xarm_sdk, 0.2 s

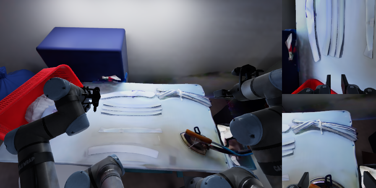R 373 -376 424, 48 -1 -88, -1 -100 0, 88. L 377 311 347, 47 0 -88, -88 0 -47, 20. Camera -47 31 953, 62 1 -78, 3 -100 1
right.set_servo_cartesian([373.4, -375.6, 423.9, -179.9, -28.8, -0.9])
right.set_gripper_position(850)
left.set_servo_cartesian([376.6, 310.7, 347.0, -152.2, 0.0, -89.7])
left.set_gripper_position(197)

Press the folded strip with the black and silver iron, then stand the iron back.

left.set_servo_cartesian([373.6, 364.6, 415.7, -151.9, 0.0, -89.7])
left.set_gripper_position(191)
